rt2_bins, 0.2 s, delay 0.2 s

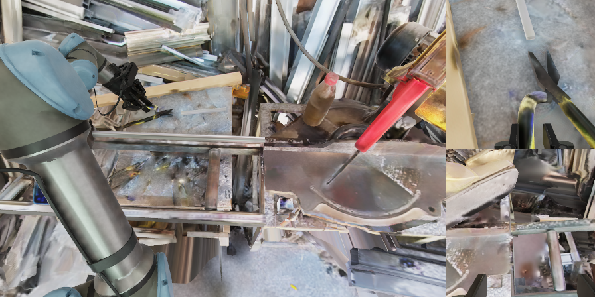R 373 -687 422, 48 1 -88, 0 -100 -1, 88. L 661 378 25, 0 -50 -87, -100 0 0, 26. Camera 91 3 763, 49 8 -87, 11 -99 -2

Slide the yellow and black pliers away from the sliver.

0 128 128 128 128 128 128 0 128 128 128 128 128 128 130
